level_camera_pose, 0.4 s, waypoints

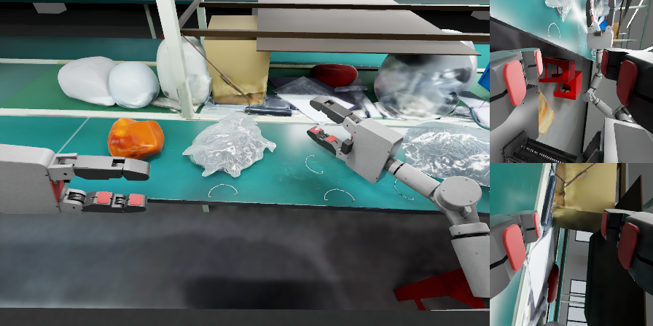R 251 488 693, -54 5 84, -11 -99 -2, 106. L -257 466 357, 93 33 18, 33 -94 1, 106. Base. Head 0 46. Camera 601, 0 72 69, 100 0 0
R563622423446505584489401498106 L436616339593533518533406501106 B500500500 E500500

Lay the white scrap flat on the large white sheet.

R568623439461505592487401500106
